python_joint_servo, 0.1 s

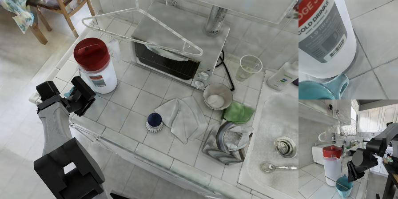R joints 49 128 98 -38 40 76, 389 329 54, 68 -20 -71, -49 -84 -22, 32. Camera 155 -15 800, 39 11 -91, 26 -96 -1
arm.servo_j([0.853, 2.238, 1.718, -0.663, 0.701, 1.325])
arm.gripper.move(0.032)

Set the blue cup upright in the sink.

arm.servo_j([0.841, 2.241, 1.716, -0.621, 0.673, 1.299])
